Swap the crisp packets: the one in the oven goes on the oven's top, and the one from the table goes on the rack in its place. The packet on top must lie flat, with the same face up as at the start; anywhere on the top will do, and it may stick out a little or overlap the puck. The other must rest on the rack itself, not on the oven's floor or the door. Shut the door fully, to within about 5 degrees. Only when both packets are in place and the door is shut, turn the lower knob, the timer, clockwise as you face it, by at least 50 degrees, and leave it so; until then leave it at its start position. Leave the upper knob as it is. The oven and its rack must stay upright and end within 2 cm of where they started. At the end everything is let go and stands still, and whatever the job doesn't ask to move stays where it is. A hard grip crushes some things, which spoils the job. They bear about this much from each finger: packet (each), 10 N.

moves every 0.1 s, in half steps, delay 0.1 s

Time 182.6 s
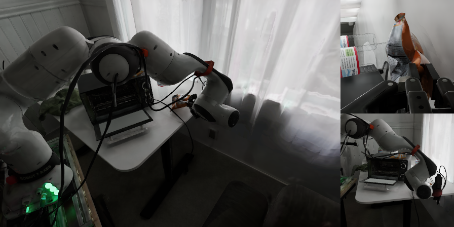C540 R517652446456536582515593467014e458551366

R506498502507498498500
R504498501506498500500
R506500500
hold
hold
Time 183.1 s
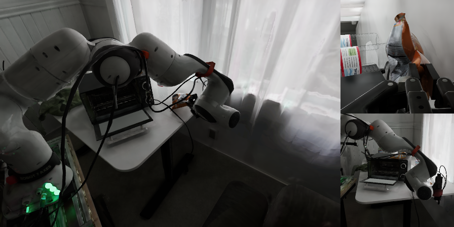C540 R517651446455534583516594470014e458553365

hold
hold
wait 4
R497490485502500501500
R499480470
R499466446507500504500
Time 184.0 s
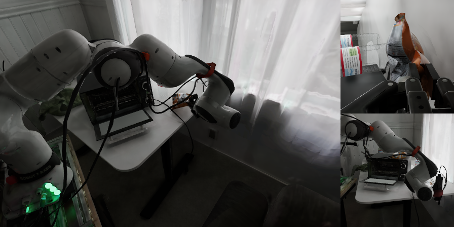C540 R518651446455533583516594471014e459553364

R499454428509502505500
R486444415509502505500
R472440410509502505500
R444444418506502505500
R421448427505502504500
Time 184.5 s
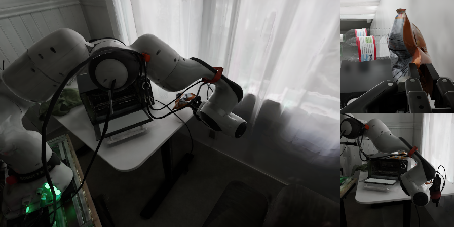C540 R519644435455525585512597478014e460550359

R416458444
R404462449502500501500
R397462448502500501500
R397466448
R393468443499500502500
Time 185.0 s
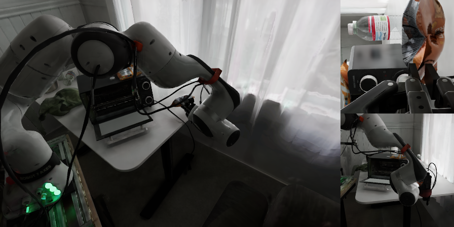C540 R508638426455520587510598482014e457539355

R391466443499500502500
R397468446
R394470446499500502500
R500500500500500500500
R500500500
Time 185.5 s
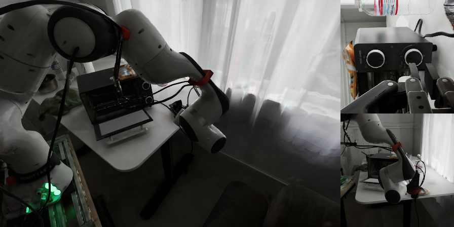C540 R495635419455518588508598484014e453530353

R510504506
R500506503
R497506500
R497506500
R498504499
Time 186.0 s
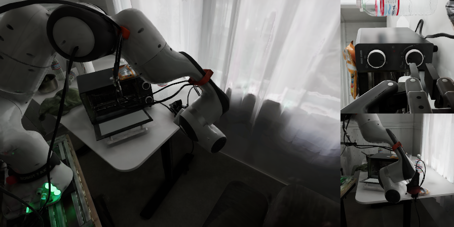C540 R496635419455518588509598485014e452529353

R498504499
R498504499
hold
hold
hold
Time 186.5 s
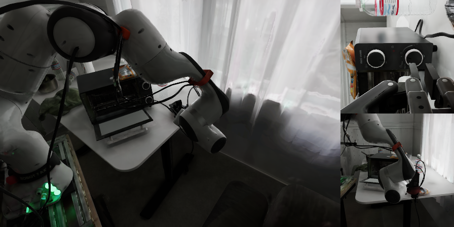C540 R496635419455518588509598485014e453529353

hold
hold
R500506500496510502517
R498510499493520502518
R498514499489534501514
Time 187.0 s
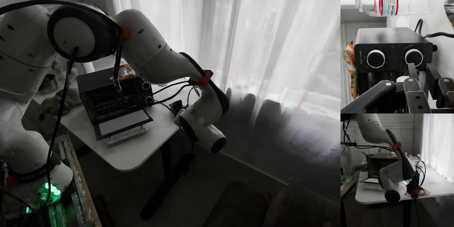C540 R496636419456518588507598484021e452529353

R493514496487544500505
R487510494484550500500
R480504493484550497500
R477502490483550496500
R472500489481550494500
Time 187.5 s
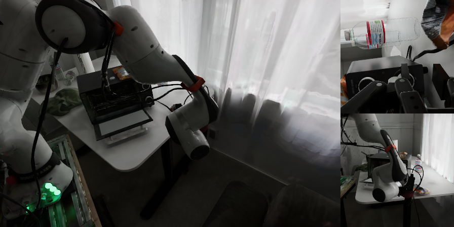C540 R499641419480523595499597476031e449524353

R472502487480550496500
R470502485480550496500
R470502482480548496500
R470504482480548496500
R472504481480548496500
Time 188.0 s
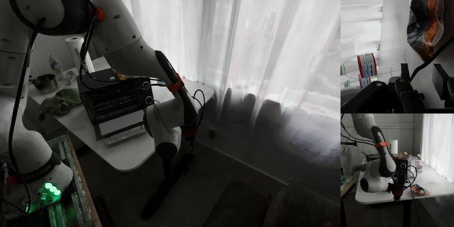C540 R499644419510532594490594469031e440515354

R472504481480546496500
R471504478480544496500
R471504478480544499500
R474502478481536497500
R473500479484528497500
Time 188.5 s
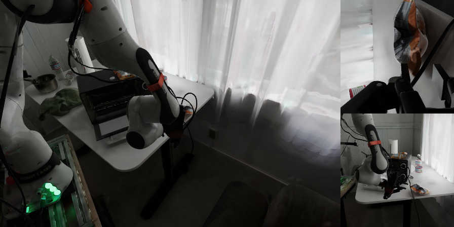C540 R498647419537540584479591465031e434509357

R477494480487516497500
R480492480490508497500
R483492480491504498500
R483492483493502496500
R483492483493502496500
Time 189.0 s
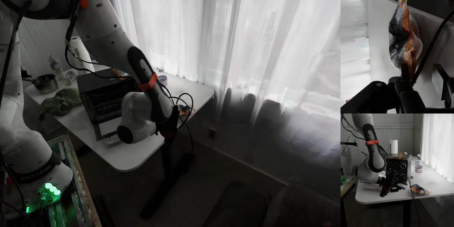C540 R497648418544543579476590464031e431508358

R485492487494502498500
R488492492
R493494499
R497496500
hold
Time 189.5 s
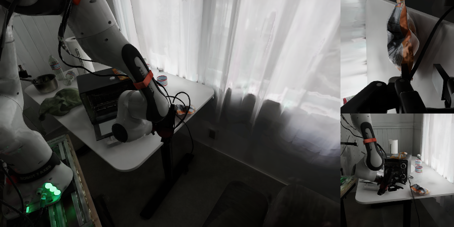C540 R495646416546545577476589462031e428506357

R503504500
R503506500
R503506500
R503506500
R503506500
R503504500
R503506500
R503504500
R503504500
R504504501
R504502501
R504502501
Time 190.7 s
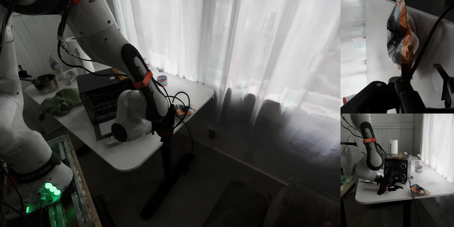C540 R494646416545545577476589462031e428505357

R506500502
R505500504
R503500503
hold
hold
hold
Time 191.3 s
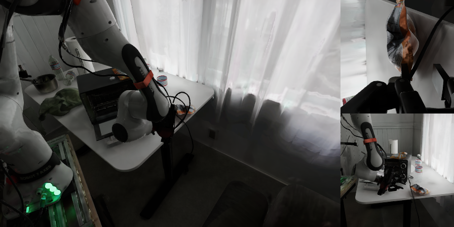C540 R495647416546545577476589462031e429506357

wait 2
R510504513500508503500
R520510523501516508500
R527516536500520513500
R527522542498522514500
R520520535498516514500
R516520530498512511500
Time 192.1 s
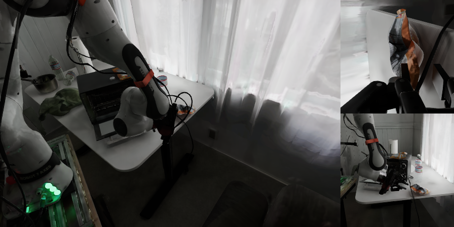C540 R499648420552546572470589465031e429507360

R517520523499510510500
R514518515499508510500
R511518515499506507500
R508516515499504507500
R507516516499502507500
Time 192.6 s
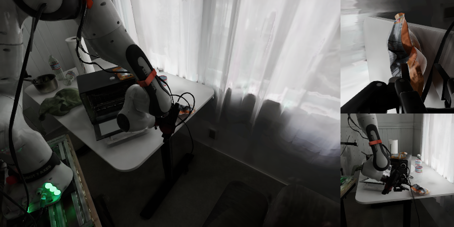C540 R502650423554547569466588467031e431510363

R507514516498502506500
R508514518
R508514518
R504512514
R501510508
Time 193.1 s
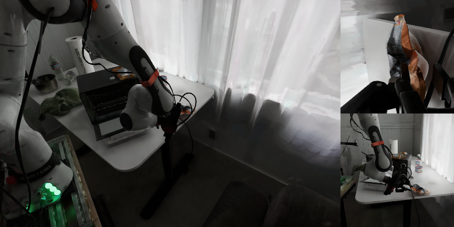C540 R504652426555548569465588467031e432512364

R498508506
R497504503
R497502503
hold
hold
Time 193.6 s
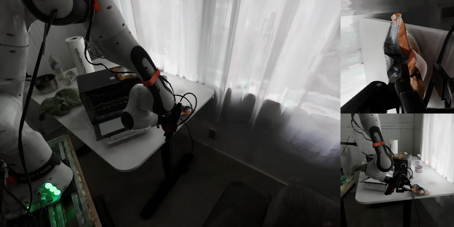C540 R504653427554549568463587466031e433512365

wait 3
R502498501
R503496503501500498500
R505496504504500498500
R506496505
R508496507
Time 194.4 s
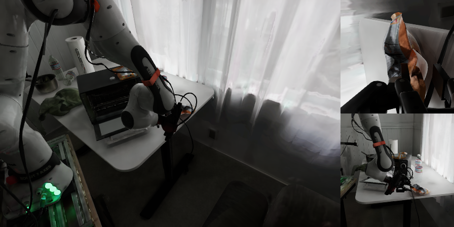C540 R504653427554549568463587467031e433512365

R508496509504500495500
R505498507
R503500505
R502500504
R503500503
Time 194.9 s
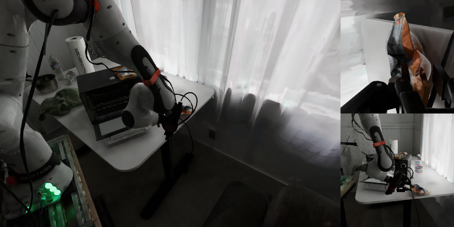C540 R505653428554549568463587468031e433512365

R503500503
R503500503
hold
hold
hold
hold
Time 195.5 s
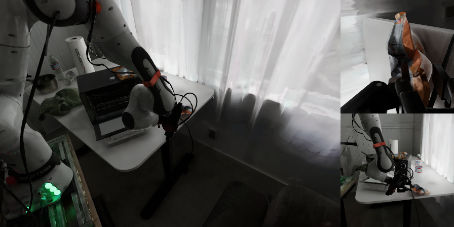C540 R505653429555547569464588469031e433513366

hold
hold
hold
R500498500500500500484
R500498500500500500484
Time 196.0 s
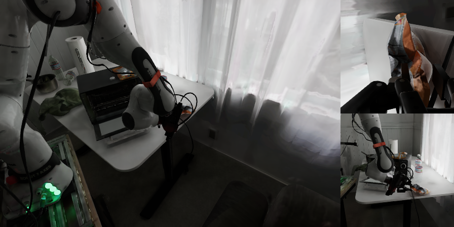C540 R506653428555547569465588468029e433513365

R500498500500500500488
hold
hold
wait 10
R500498500500500500505
R500498500500500500505
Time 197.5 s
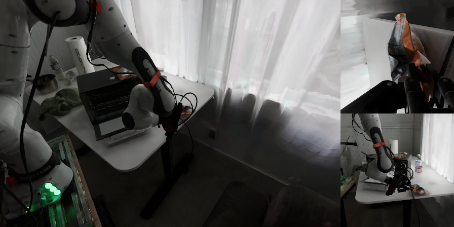C540 R506653428555547569465588468016e433513365

hold
hold
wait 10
R498500499502500501493
R497500500502500501493
R497500500502500501495
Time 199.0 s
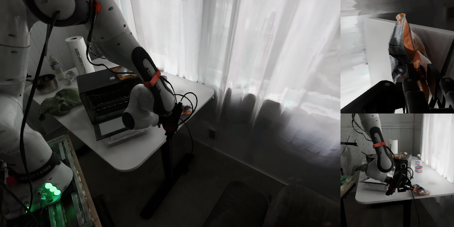C540 R506652429555547569465588469016e433513365

hold
hold
hold
hold
hold
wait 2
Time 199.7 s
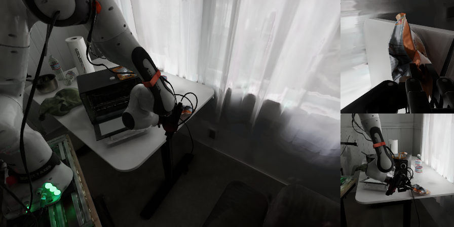C540 R506652429555547569464588469013e433513365

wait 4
R500500500500498500505
R500500500500498500505
hold
hold
hold
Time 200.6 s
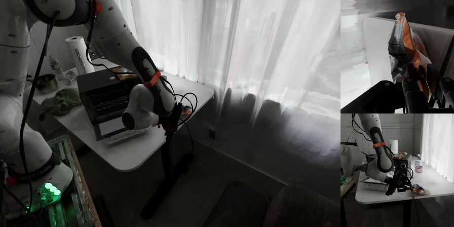C540 R505653429554547570464588469018e433513365

hold
hold
hold
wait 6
R502500501500500500494
R502500501500500500494
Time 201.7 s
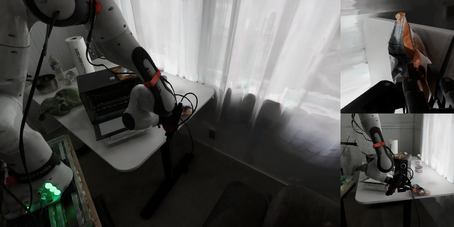C540 R505653428554547570464588469018e433513365

hold
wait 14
R502496504503500497500
R506492508505502494500
R511490515509502492500
R515492516511502491500
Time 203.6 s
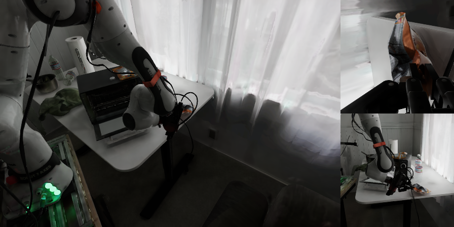C540 R506651430555545571466589470013e433513365

R512500510507502492500
R512508510505504494500
R512510510504504493500
R515512513505504491500
R515514510504504493500
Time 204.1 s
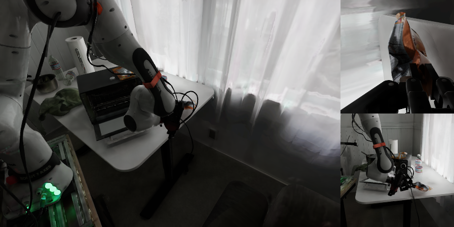C540 R508649432556539573469592476013e434514365

R516514511504504493500e524522500
R518514513502504491500e525522498
R518514510501504493500
R513514506500504494500
R510514503500504494500
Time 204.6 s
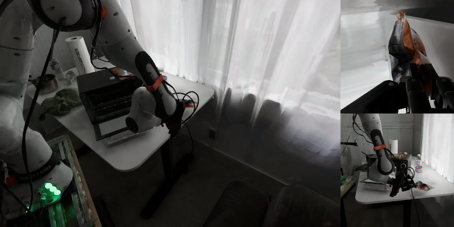C540 R509649434557535574471593479013e436515365

R507514504497504495500
R506514502497504495500
R506514502497504495500
R504512501
R503510500
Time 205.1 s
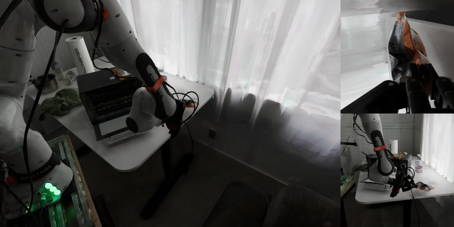C540 R510649435558534574472594479013e437516365

R503504500
hold
hold
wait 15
R498480499501496498500
R498464499500490497500
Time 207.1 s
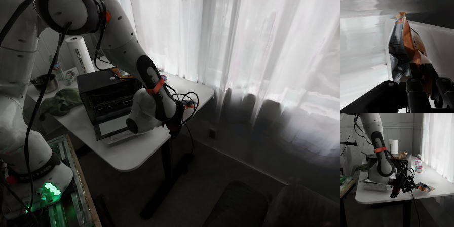C540 R511650435559534573473594478013e438517365

R498442499500484494500
R497428497498480493500
R495424493498478493500
R493426489498478493500
R487446484497474497500
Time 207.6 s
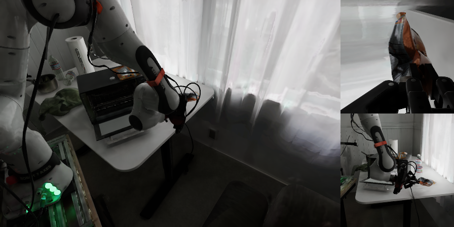C540 R512639437554529579482596477013e435513362

R483464480497470500500
R478482473500466503500
R478492470502464504500
R477498472505462504500
R475500474506462505500
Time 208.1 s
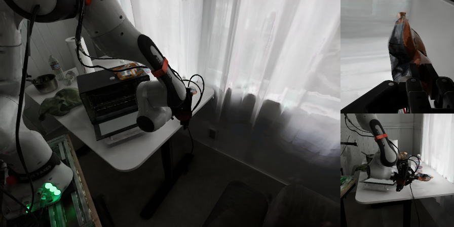C540 R510632434538528588489596474013e433509357

R477502475506460505500
R480504477506460505500
R486508480505460504500
R490512481505458504500
R490516481503458505500
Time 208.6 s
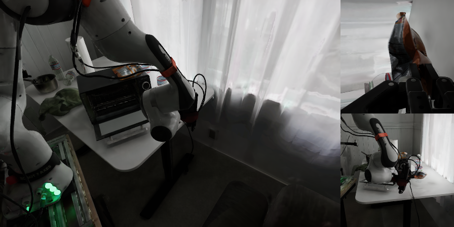C540 R504629429516525596496597475013e435510353

R491518479503458505500
R491520479503458505500
R491520479503458505500
R491520477503458505500
R490520475502456507500
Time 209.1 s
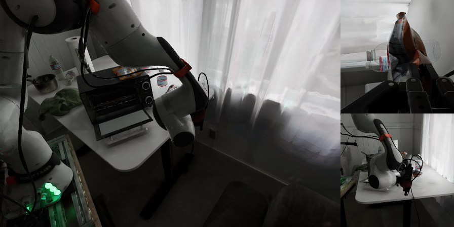C540 R501628426492521597503598479013e441514351

R472520465502458507500
R454520455500460506500
R436520448500468506500
R426518445499476504500e506502481
R435516452499484504500e502496483
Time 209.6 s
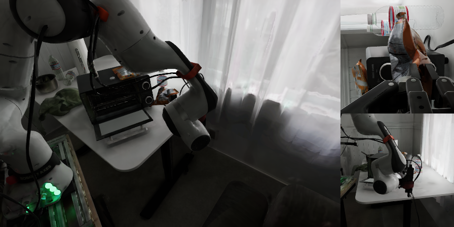C540 R493628420470519593506598482013e445518350

R425512452500488503500
R415506451500490503500
R421500456499490502500
R417496452499492502500
R412492449498492499500
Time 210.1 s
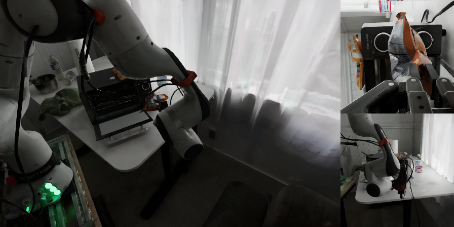C540 R481631413464518592505598483013e444516348

R423492452498492499500
R418492448500492500500
R415492446499492502500
R424494451499492502500
R421494448499492502500
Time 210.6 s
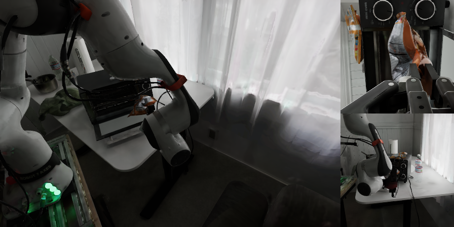C540 R467631406460517590506598484013e440512345

R418492448500492500500
R431492454500492500500
R433492464500494500500
R438492474
R442492479498494499500
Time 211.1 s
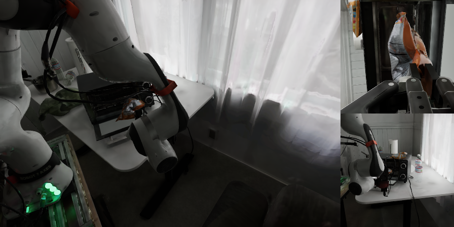C540 R455630400457516589506599485013e437509344

R451494490497494500500
R461496496496494499500
R469498502496496499500
R474502506494496498500
R480504504494496498500
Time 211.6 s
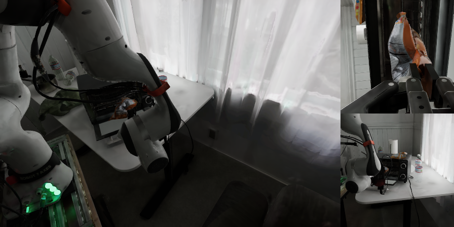C540 R448629400456515589505599486013e435507343

R484506507494496498500
R489508509493498496500
R490510512493498496500
R491510511493500496500
R495510506493500496500
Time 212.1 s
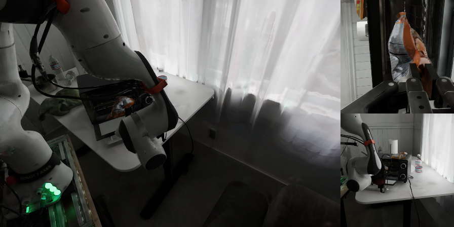C540 R445628402455514588505599487013e434506344

R497512503494500498500
R500512500494500498500
R501512498494500498500
R501512498494500498500
R501512498494500498500
R500510500494500498500
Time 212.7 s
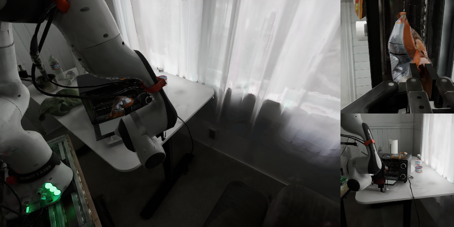C540 R444629403455515588506599486013e434506344

R500506500
hold
hold
hold
hold
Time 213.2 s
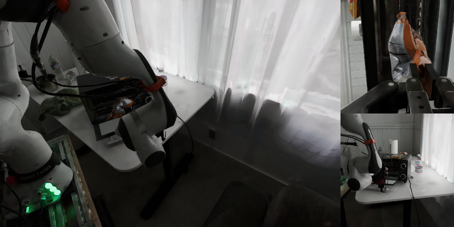C540 R444630403454517587507598484013e433506345

hold
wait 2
R494500513
R486502525
R475502547
R465504562
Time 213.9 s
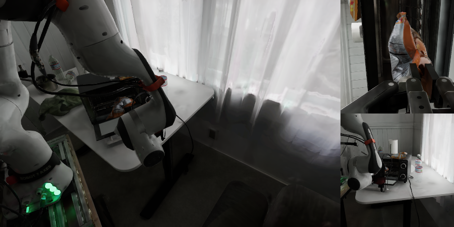C540 R444630405456517588506598484013e432506346

R457504574
R455504580
R455502580
R458500577
R459500575
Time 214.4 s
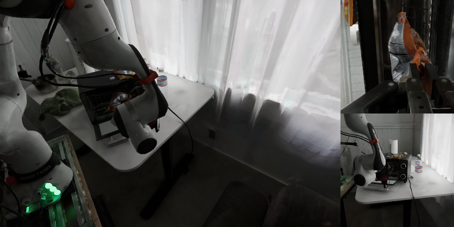C540 R437631419455517588506598483013e430505351

R460500574
R460500574
R460500574
R460498574
R462498572
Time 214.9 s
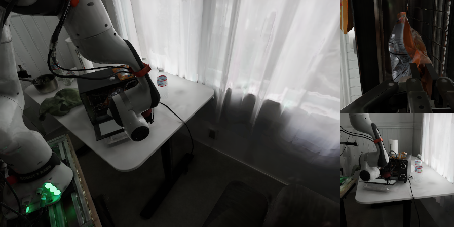C540 R429631433455518588506598483013e427505356

R471498552
R475500547
R484498544
R487498539
R487500539
